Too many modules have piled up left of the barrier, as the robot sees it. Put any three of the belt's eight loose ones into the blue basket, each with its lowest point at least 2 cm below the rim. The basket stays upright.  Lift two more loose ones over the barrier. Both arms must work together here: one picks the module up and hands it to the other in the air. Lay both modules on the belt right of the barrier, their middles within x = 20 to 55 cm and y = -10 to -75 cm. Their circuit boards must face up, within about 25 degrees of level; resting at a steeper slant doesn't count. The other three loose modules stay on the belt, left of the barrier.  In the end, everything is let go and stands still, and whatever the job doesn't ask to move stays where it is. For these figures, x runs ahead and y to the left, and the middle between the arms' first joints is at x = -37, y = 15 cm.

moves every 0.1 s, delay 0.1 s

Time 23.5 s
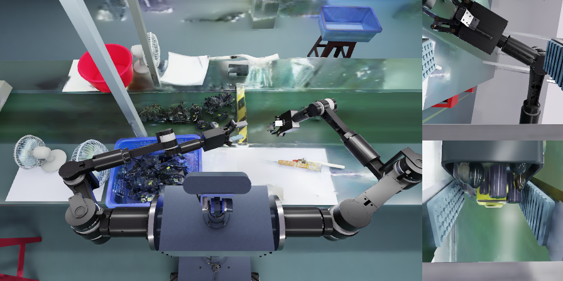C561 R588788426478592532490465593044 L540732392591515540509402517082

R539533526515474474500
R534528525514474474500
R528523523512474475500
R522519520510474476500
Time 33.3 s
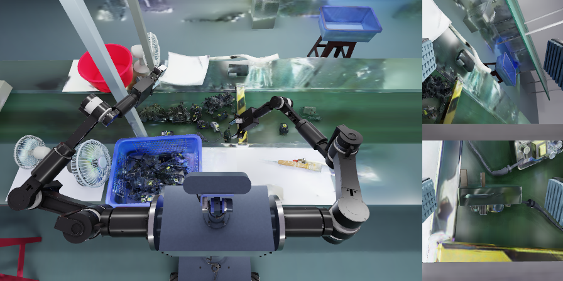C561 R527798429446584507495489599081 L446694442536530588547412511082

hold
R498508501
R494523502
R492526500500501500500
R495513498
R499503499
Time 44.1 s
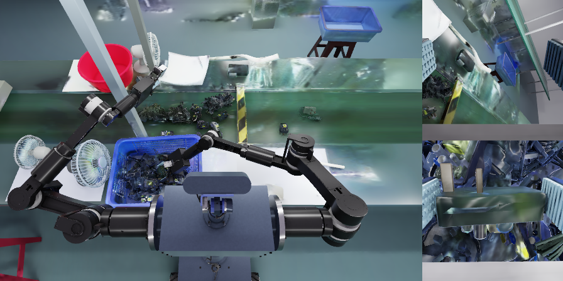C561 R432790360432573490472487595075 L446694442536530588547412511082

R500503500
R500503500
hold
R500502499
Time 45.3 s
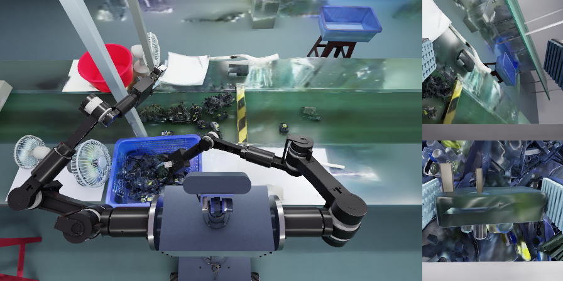C561 R432792360431572490472487595075 L446694442536530588547412511082

hold
hold
hold
R500500500500500500514
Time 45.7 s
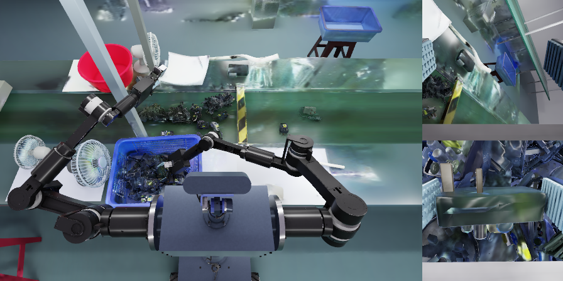C561 R432792360431572490472487595075 L446694442536530588547412511082

R500500500500500500510
R500500500500500500508
R500500500500500500505
hold
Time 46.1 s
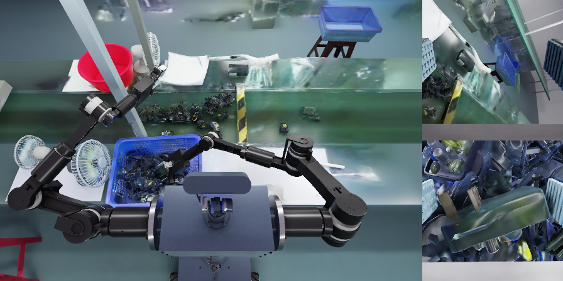C561 R432792360432572490472487595081 L446694442536530588547412511082

hold
hold
R504495501
R509490502
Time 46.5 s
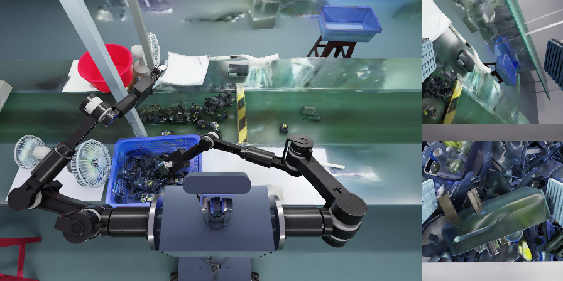C561 R432792360432572490472487595081 L446694442536530588547412511082

R515482504
R520476507
R516469516500504501500
R511463523500509501500
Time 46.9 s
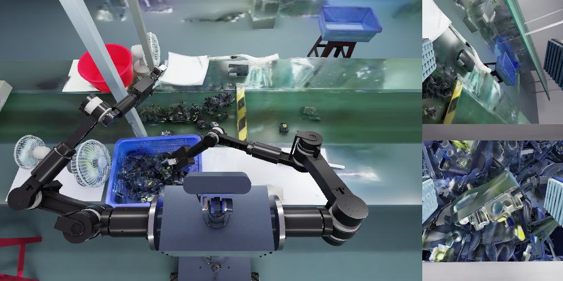C561 R439782363431572491475488596081 L446694442536530588547412511082

R508461525500512501500
R507461526500513502500
R506461527500514502500
R506461527500514501500
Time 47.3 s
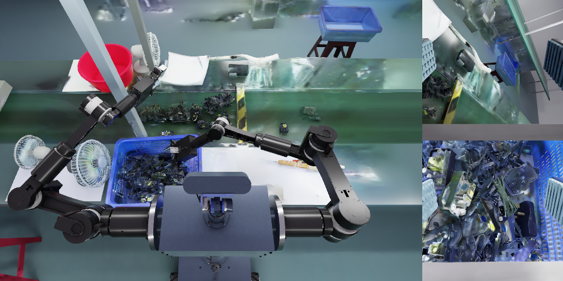C561 R442767372429571502493490599081 L446694442536530588547412511082

R505468522501510501500
R504475518501508501500
R502487510500505500500
R500496502
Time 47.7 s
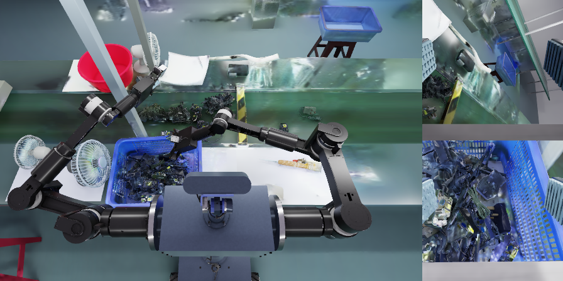C561 R444755380429570513508490599081 L446694442536530588547412511082

hold
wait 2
R510506531499507503500
R544528607496525507500
R604566675493544508500
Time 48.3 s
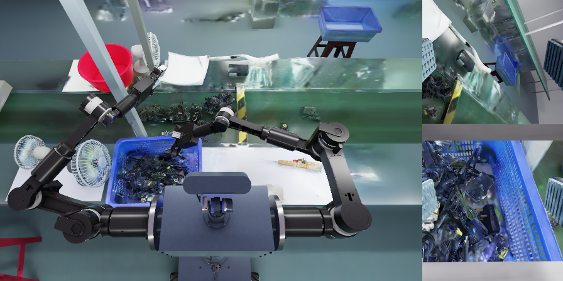C561 R448756393429567520519492598081 L446694442536530588547412511082

R579550611496529504500
R608568596497528501500
R581552569498521501500
R611568565498524498500
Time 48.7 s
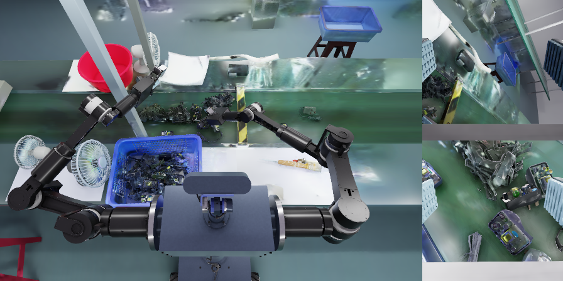C561 R489782445441565548563500578081 L446694442536530588547412511082

R605562554499522499500
R562538524499511497500
R507506502
hold
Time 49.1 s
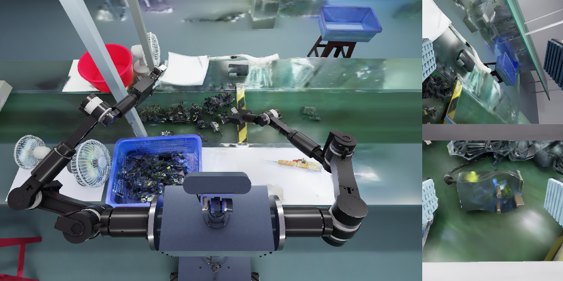C561 R521801461455567559579500561081 L446694442536530588547412511082

hold
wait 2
R499500499
R497501498500498501500
R494502497500497502500
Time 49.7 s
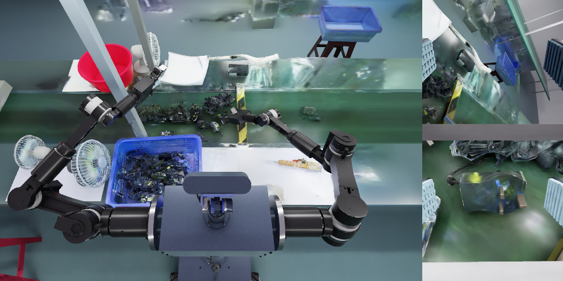C561 R520801461454567558578499562081 L446694442536530588547412511082

R491504496500497504500
R490504495501496504500
R491504496501497504500
R493504499502497504500
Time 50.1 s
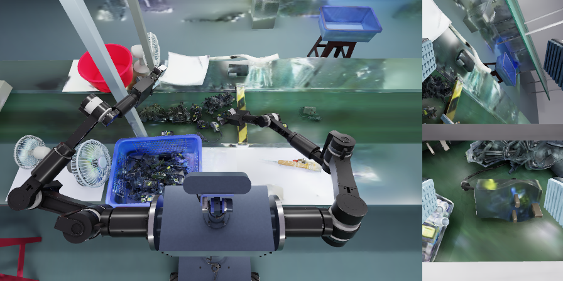C561 R516801460448564557574501567081 L446694442536530588547412511082

R496505501502498505500
R499505502502500505500
R503506504503501503500
R506507506503501502500
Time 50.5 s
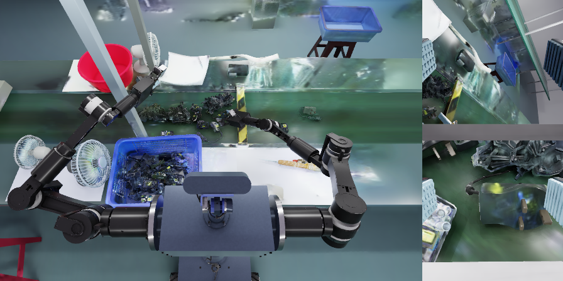C561 R514803461443558558572502569081 L446694442536530588547412511082

R508507506503501502500
R509508506502502502500
R509508505501502501500
R509506504501502500500
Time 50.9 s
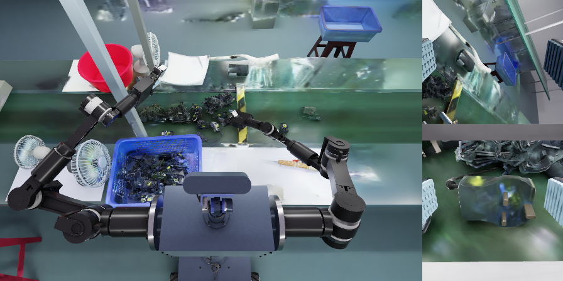C561 R518806464443554562573500568081 L446694442536530588547412511082

R504503502
R501502500
hold
hold
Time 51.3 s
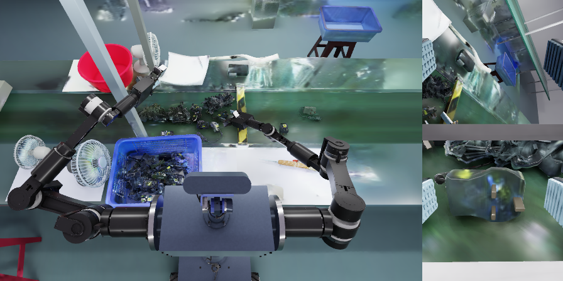C561 R520807465444554563574499567081 L446694442536530588547412511082

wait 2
R498502501
R497504502
R496505502
R495504502
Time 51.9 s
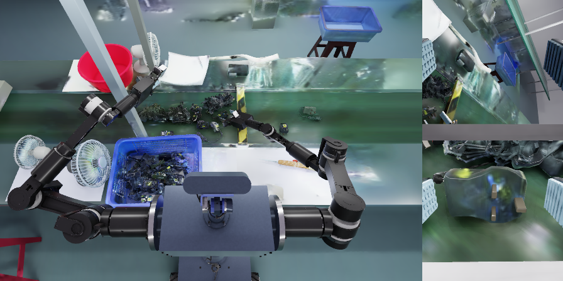C561 R519808465444553563574499567081 L446694442536530588547412511082

R495504501501501500500
R496503501
R497503501
R497502502
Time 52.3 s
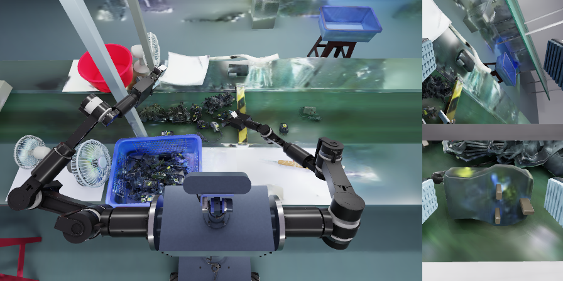C561 R518810466444553564575498567081 L446694442536530588547412511082

R498502502
R498502502
R498502502
R498501501
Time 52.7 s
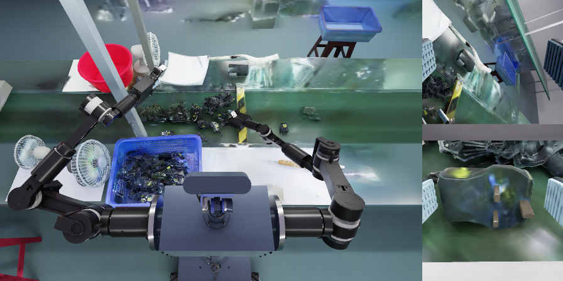C561 R517811467444553564575498566081 L446694442536530588547412511082

R498501501
R498501501
R498501501
R498501501
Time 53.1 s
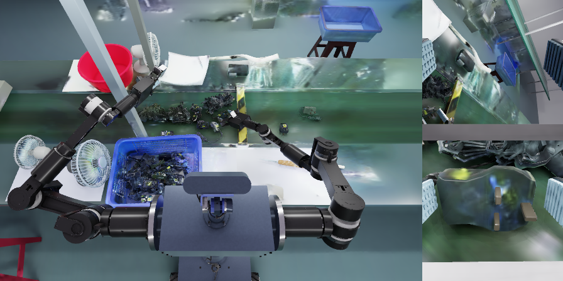C561 R517811468444553564575498566081 L446694442536530588547412511082

R498502501
R498502501
R499501502
R498501502
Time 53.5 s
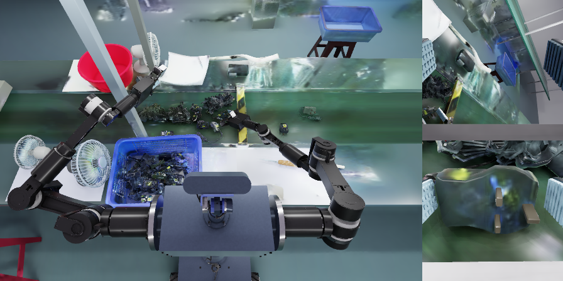C561 R516812468444553564575498566081 L446694442536530588547412511082

R498501501
R498501501
hold
hold
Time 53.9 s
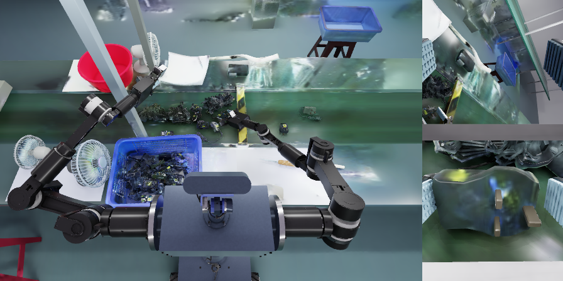C561 R515812469444553564575498566081 L446694442536530588547412511082

hold
hold
R500500500500500501494
R500500500500500501494
R500500500499500500489
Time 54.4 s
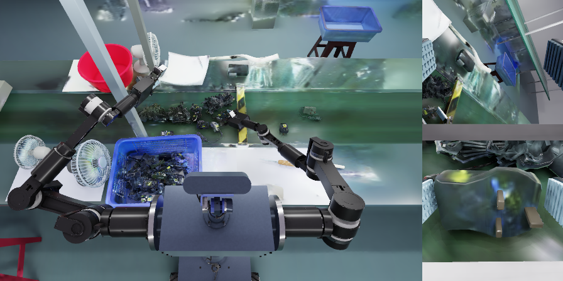C561 R515812469444553564575499566079 L446694442536530588547412511082

R500500500500500500489
R500499500501500500489
R500500499499500500494
R500500500500500500494
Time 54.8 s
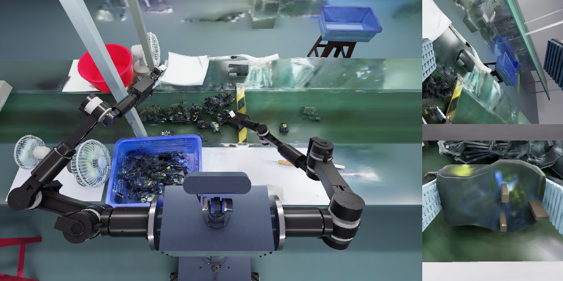C561 R515813469444553564575500566073 L446694442536530588547412511082

R500496499500500500494
R500492496499500501504
R502485496
R504479496
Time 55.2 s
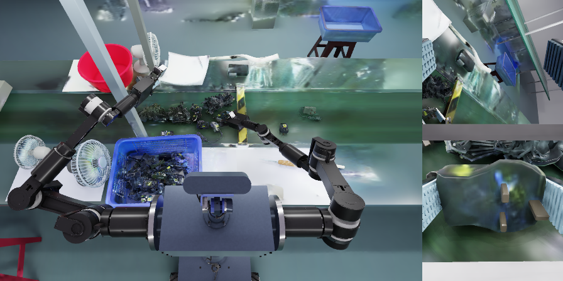C561 R514811467443553563575501567073 L446694442536530588547412511082

R505472500
R504467502
R500461509
R496457515
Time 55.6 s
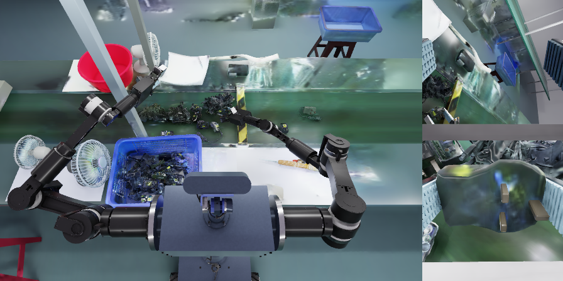C561 R516799467443553563575502566073 L446694442536530588547412511082

R494452517
R494449516
R495447512
R496446509
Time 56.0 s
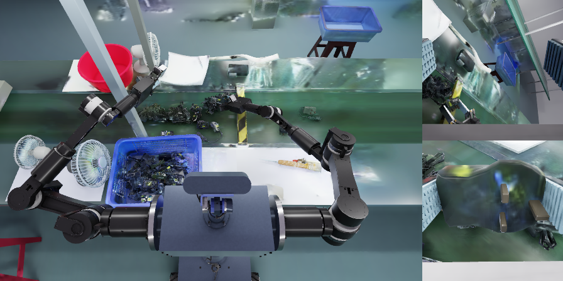C561 R514778473443553563575502566073 L446694442536530588547412511082

R497446502
R497446496
R493451485
R489456476
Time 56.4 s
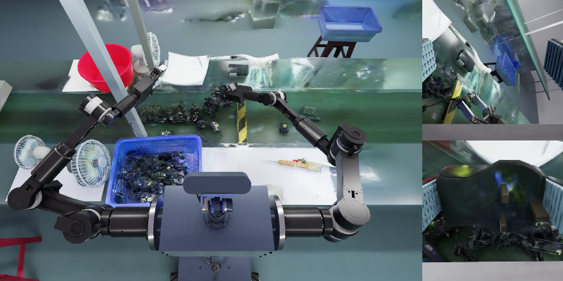C561 R511756472443553563575502566073 L446694442536530588547412511082

R485463468
R483467464
R482468463
R482468463
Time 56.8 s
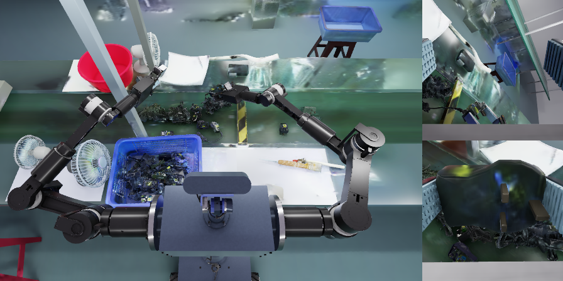C561 R504741457443554562575502567073 L446694442536530588547412511082

R482468463
R482468463
R482468463
R481468463
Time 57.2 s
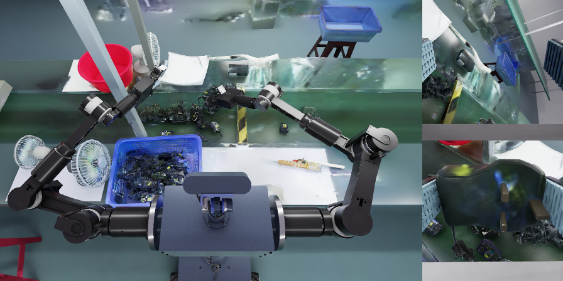C561 R495728441443554562575502567073 L446694442536530588547412511082

R481468463
R480467462
R480467462
R480468462
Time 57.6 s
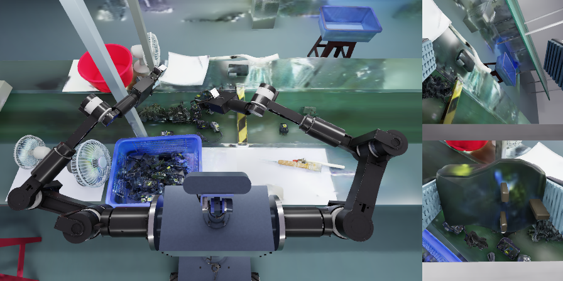C561 R487715425444554563575501566073 L446694442536530588547412511082

R480468462
R480468462
R481469461
R480469461
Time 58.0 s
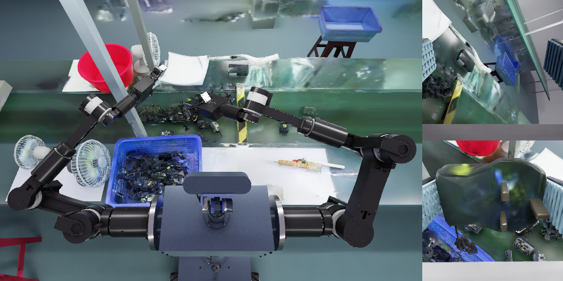C561 R479702408443553563575501566073 L446694442536530588547412511082

R484475471
R489482480
R496491490
R499497498
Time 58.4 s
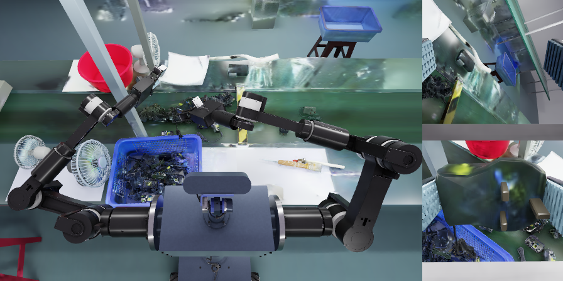C561 R473693396443553563574500567073 L446694442536530588547412511082

hold
hold
hold
R499503501500500499500
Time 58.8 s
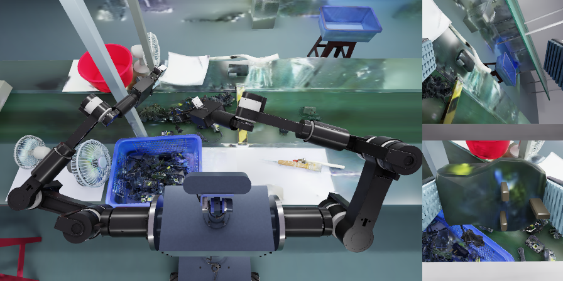C561 R473693396443553563574500567073 L446694442536530588547412511082

R497516504499498496500
R495534506498496492500
R493551506496494489500
R490565503494491486500
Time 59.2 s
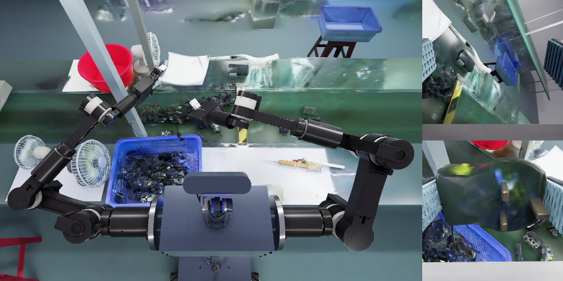C561 R471702398445559559571495570073 L446694442536530588547412511082

R488576498493489484500
R487585490493487484500
R486590480492485484500
R486591470490483485500
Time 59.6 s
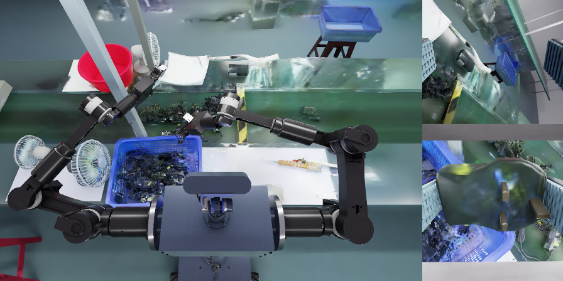C561 R466736396453577543554486583073 L446694442536530588547412511082

R486588461490482486500
R488581454490482488500
R489571449490482490500
R491560451491483492500
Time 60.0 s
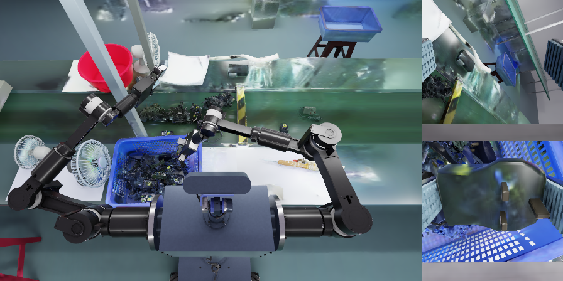C561 R461772380461590519526491596073 L446694442536530588547412511082

R492547455492486494500
R495533465494490496500
R497518479497494498500
R499507492
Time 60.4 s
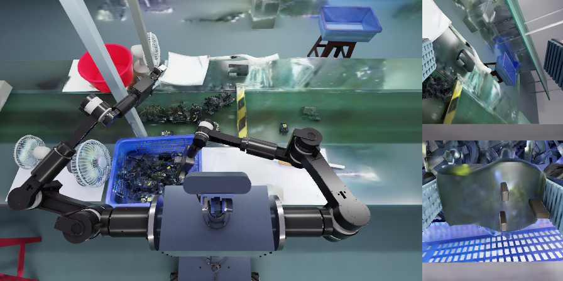C561 R458789364466594503507499600073 L446694442536530588547412511082

R500502499
hold
hold
hold
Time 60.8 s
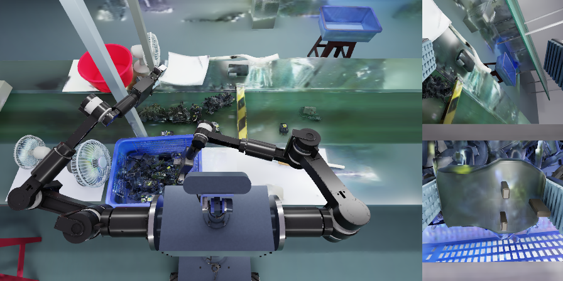C561 R457790362466594502506500600073 L446694442536530588547412511082

hold
R501501500
R501502500
R501503501
R500500500
R500500500
R501500501
